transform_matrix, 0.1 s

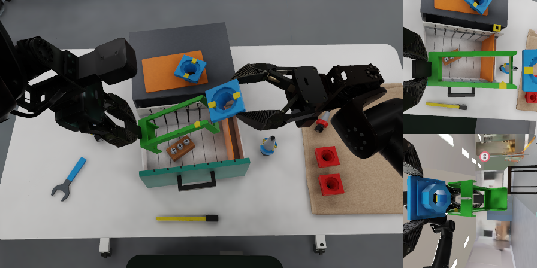R 455 -56 352, -17 98 14, -99 -17 0, 64. L 423 137 289, 6 -37 -93, -99 -17 0, 26. Camera 174 -3 850, 39 1 -92, 0 -100 -1
right matrix: -0.018 -0.986 -0.167 0.455 0.134 -0.168 0.977 -0.056 -0.991 -0.005 0.135 0.352; gripper: 0.064
left matrix: 0.158 -0.985 0.064 0.423 -0.913 -0.171 -0.371 0.137 0.377 0.001 -0.926 0.289; gripper: 0.026

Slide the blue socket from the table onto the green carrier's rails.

right matrix: -0.018 -0.986 -0.167 0.454 0.134 -0.168 0.977 -0.052 -0.991 -0.005 0.135 0.355; gripper: 0.024
left matrix: 0.159 -0.985 0.063 0.423 -0.913 -0.171 -0.371 0.137 0.377 0.001 -0.926 0.290; gripper: 0.000
